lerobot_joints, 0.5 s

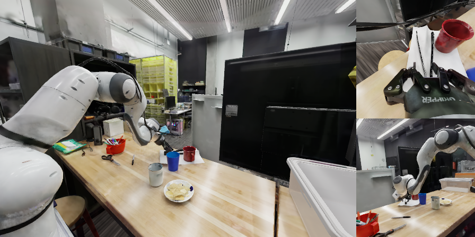R joints 9 40 5 -99 -76 140 -63, 729 77 27, 49 -48 -73, -70 -71 1, 56. Camera -20 -447 481, 82 52 -22, 54 -84 0
{"j1.pos": 8.6, "j2.pos": 40.4, "j3.pos": 5.2, "j4.pos": -98.6, "j5.pos": -75.6, "j6.pos": 139.5, "j7.pos": -63.5, "grip.pos": 63}

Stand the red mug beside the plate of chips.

{"j1.pos": 8.3, "j2.pos": 37.3, "j3.pos": 5.9, "j4.pos": -100.3, "j5.pos": -74.0, "j6.pos": 138.6, "j7.pos": -65.4, "grip.pos": 63}
